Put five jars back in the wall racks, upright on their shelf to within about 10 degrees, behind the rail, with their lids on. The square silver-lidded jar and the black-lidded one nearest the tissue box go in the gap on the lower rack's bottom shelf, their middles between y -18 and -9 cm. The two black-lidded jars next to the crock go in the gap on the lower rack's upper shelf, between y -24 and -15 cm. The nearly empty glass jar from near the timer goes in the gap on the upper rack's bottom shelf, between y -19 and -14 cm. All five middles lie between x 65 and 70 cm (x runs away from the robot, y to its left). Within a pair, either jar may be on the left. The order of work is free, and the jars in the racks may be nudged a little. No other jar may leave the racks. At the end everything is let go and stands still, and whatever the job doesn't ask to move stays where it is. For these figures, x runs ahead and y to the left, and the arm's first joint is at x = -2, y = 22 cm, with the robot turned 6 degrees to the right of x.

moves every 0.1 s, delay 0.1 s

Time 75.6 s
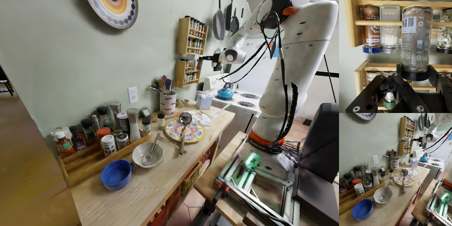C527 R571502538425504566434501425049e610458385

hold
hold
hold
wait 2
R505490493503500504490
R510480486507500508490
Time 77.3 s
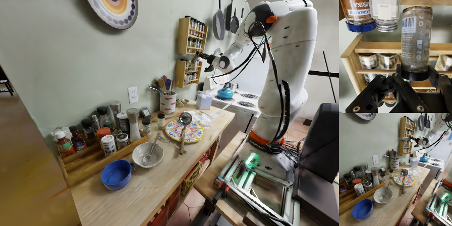C527 R564491543429465561434501425049e604463394

R489521507496499496490
R488521507495499494490
R490515506495499495490
R489515507494499493490
R489515508493499492490
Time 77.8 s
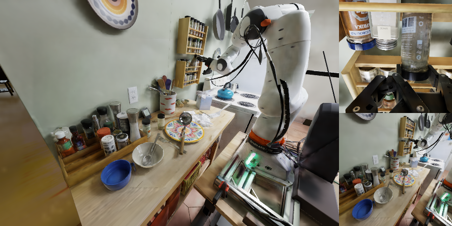C527 R561497546428468562434502425049e602465397

R489515507492499492490
R489514507492498492490
R489514506491498492490
R490514506491498492490
R491513506491499492490
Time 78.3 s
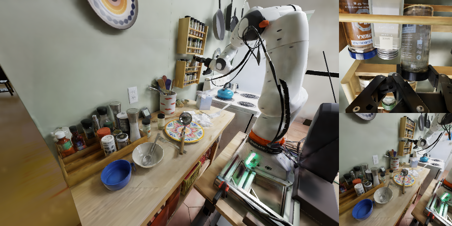C527 R560501548426476563434503425049e601466398

R492513504490500491490
R493514502489500490490
R495512500491500492490
R496508499493500494490
R498507498494500496490
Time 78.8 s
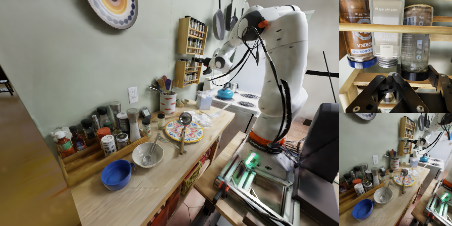C527 R558503550425485564434503425049e600466398

R499506497494500497490
R499506497494500497490
R499506497494500497490
R498503497496500497490
R499499497
